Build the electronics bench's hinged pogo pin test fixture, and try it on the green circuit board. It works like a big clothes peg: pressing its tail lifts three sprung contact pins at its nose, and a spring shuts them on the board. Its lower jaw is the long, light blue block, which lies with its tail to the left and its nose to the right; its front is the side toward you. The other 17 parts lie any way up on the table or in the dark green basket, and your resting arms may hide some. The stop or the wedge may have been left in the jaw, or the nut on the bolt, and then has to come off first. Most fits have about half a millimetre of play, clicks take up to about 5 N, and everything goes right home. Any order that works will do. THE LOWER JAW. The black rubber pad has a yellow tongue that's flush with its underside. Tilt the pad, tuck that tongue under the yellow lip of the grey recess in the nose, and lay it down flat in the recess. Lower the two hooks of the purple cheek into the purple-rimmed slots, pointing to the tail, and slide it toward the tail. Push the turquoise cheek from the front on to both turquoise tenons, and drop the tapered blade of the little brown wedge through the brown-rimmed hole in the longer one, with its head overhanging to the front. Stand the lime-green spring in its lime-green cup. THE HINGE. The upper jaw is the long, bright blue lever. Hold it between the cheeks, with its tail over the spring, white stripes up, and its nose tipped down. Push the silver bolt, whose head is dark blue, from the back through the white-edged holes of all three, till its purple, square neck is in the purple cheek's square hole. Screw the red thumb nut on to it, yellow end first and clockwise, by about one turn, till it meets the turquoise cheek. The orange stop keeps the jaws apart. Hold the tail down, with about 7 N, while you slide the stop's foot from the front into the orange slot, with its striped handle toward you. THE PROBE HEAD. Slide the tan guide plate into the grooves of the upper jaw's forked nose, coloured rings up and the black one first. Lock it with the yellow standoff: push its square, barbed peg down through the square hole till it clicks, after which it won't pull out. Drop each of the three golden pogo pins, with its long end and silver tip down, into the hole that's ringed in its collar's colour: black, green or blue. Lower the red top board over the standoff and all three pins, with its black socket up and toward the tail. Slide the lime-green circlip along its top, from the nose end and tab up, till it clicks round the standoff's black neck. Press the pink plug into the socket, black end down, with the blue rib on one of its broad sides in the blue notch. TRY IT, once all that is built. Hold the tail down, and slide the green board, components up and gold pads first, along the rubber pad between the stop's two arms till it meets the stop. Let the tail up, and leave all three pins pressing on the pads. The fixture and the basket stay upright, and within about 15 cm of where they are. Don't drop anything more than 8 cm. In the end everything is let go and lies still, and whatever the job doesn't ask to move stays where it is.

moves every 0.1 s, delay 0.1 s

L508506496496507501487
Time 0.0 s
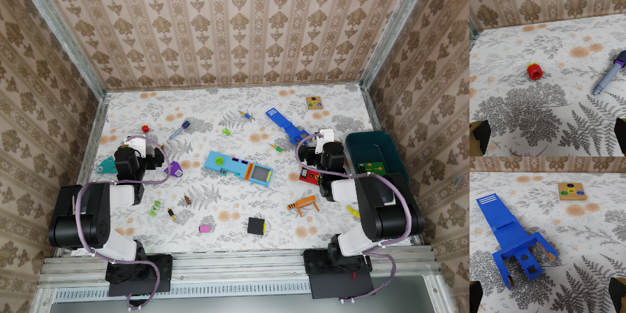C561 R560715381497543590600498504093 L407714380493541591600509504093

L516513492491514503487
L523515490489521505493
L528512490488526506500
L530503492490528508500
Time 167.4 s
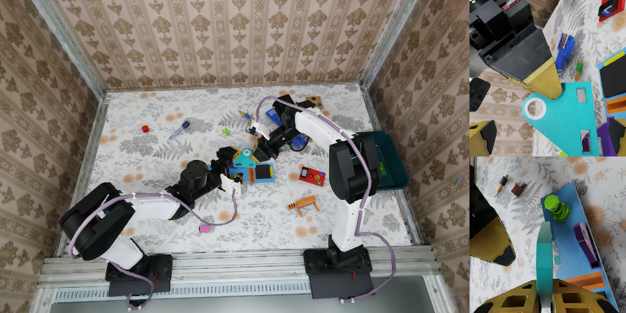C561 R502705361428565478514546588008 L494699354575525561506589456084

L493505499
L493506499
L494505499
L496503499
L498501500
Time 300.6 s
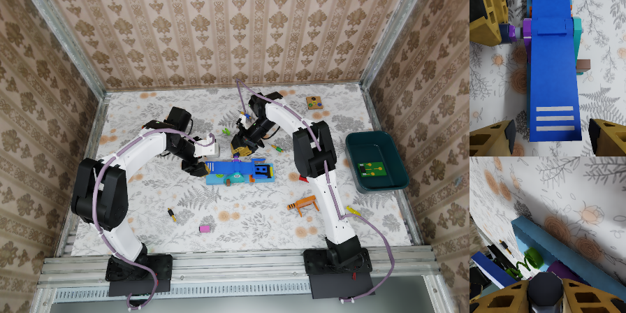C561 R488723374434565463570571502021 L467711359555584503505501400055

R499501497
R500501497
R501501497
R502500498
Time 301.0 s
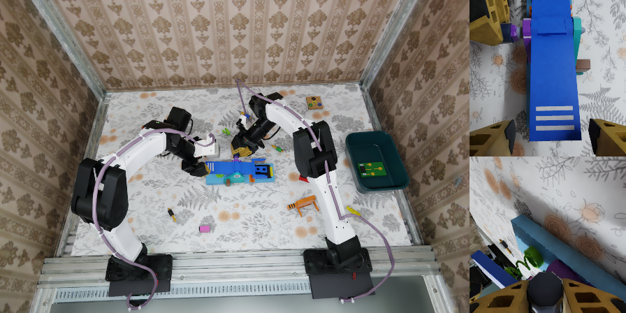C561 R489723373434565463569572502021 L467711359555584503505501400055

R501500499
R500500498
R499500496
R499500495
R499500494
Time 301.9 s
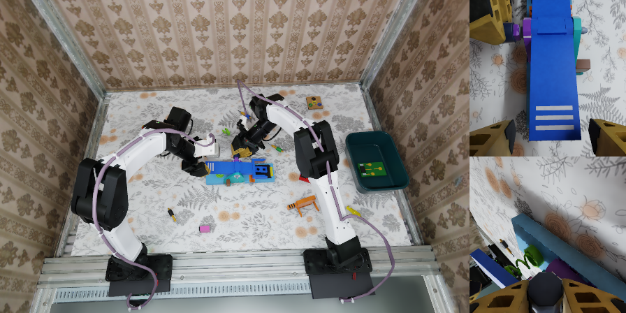C561 R489722373433565464569572502021 L467711359555584503505501400055

R500500491
R500500489499499497500
R500500490498499497500
R500500491499499497500
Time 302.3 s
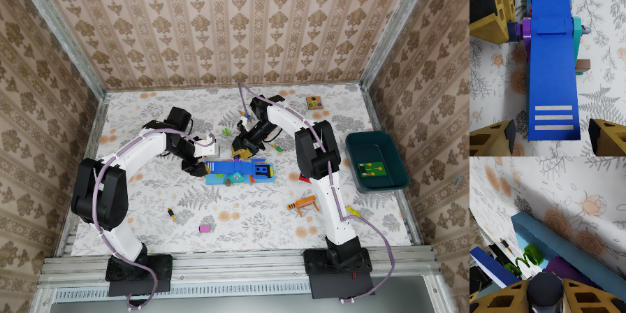C561 R489723372433565464569573502021 L467711359555584503505501400055

R500500492499499497500
R500500492499499497500
R500500492499499497500
R500500492499499497500
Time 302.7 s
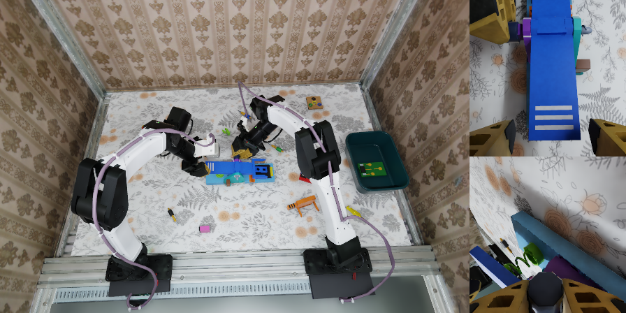C561 R489723372433565464569573502021 L467711359555584503505501400055

R500500493499499497500
R500500495499499497500
R500500496
R500500496
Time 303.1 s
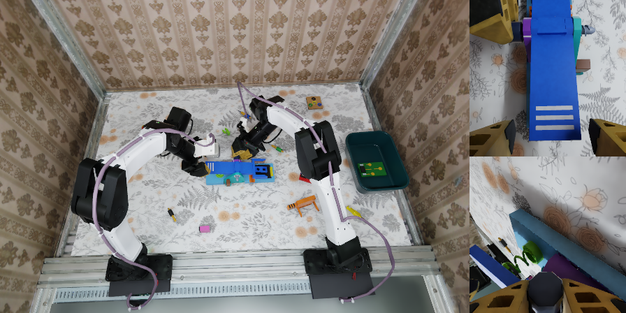C561 R489723371434566464570571502021 L467711359555584503505501400055

R500500496
R500500496
R500500497
R500500497
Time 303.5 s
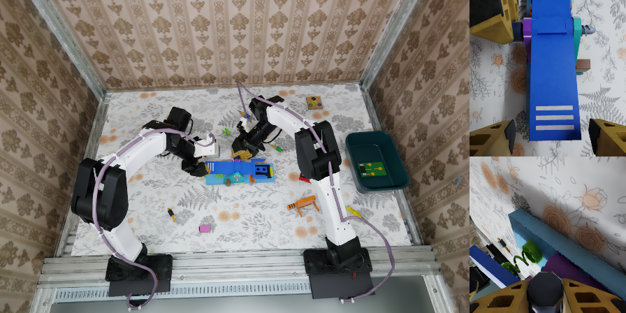C561 R489723370435566464571571502021 L467711359555584503505501400055

R500500498
hold
hold
L497495511504493498494
L494490523509485497494
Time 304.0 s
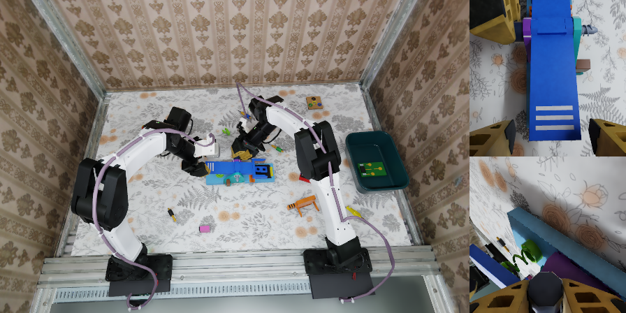C561 R489722370435567463571570502021 L467712359555584503505500400053

L487486527511479496500
L480478531513474494500
L475472533516472494500
L472472538517470494500
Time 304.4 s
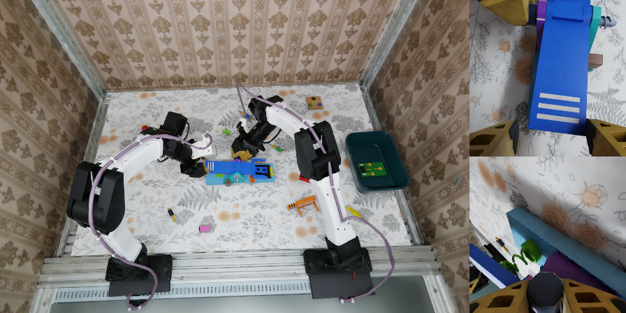C561 R489722370436567463572570502021 L462713361555582515524501403050

L470474540517470494500
L471476537516470493500
L469477537516470493500
L469476538517470493500
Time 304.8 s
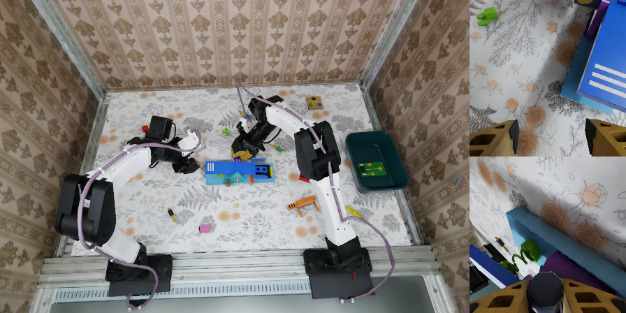C561 R489722370436567463572570502021 L452714367549580535550507414050

L467475540518470493500
L466474540519470493500
L464474541519470494500
L463474541520470494500
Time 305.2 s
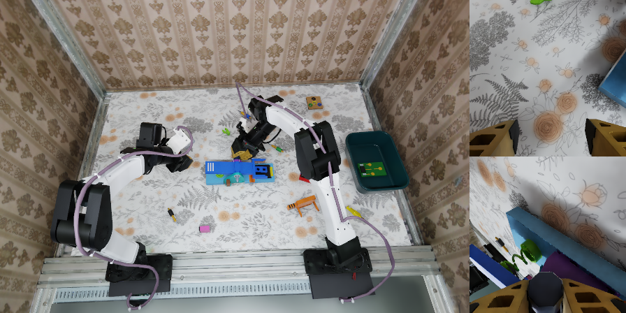C561 R489722370436567463572570502021 L442716373540576552571510431050

L461474542520469494500
L460476541520469494500
L459478541519469494500
L459481540518469494500
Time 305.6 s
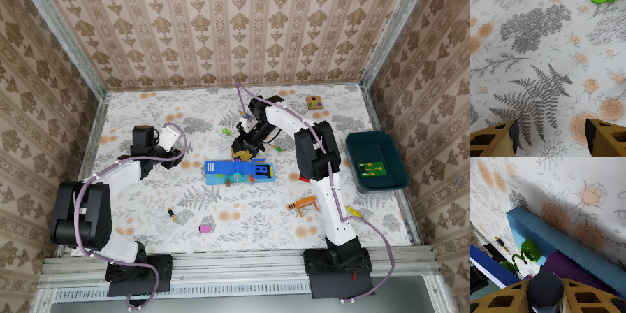C561 R489722370436567463572570502021 L432716380526569568587513453050

L458488539517468494500
L458491536516468494500
L457492535516468494500
L457490535516468494500
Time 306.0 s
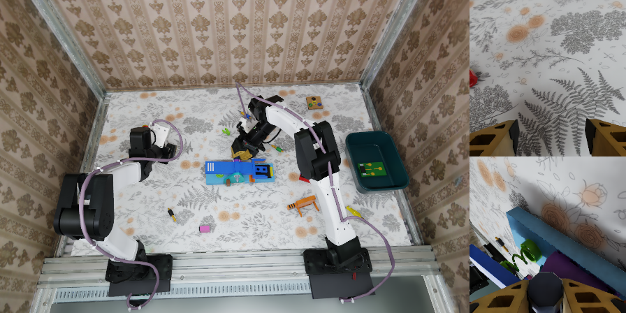C561 R489722370436567463572570502021 L422720386509565576597512478050

L457490535516467495500
L458490533516467495500
L459489534517468495500
L461484536518469496500
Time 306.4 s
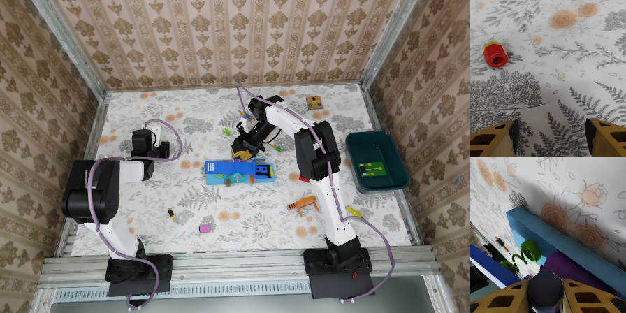C561 R489722370436567463572570502021 L412728390490564576599509505050

L469476534518475497500
L476475534517479497500
L480477532516482497500
L483480530514484497500
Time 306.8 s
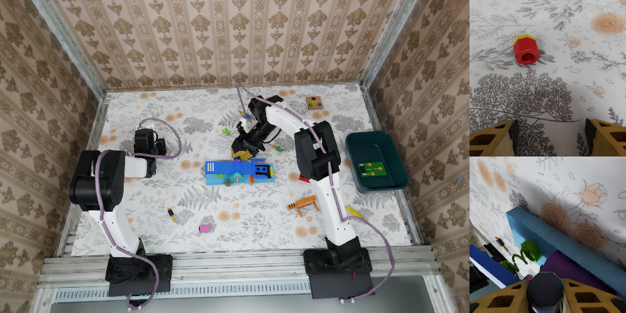C561 R489722370436567463572570502021 L407731395478561576597506523050

L485481527513485497500
L486479526514486498500
L488479526514487498500
L490478522513489499500
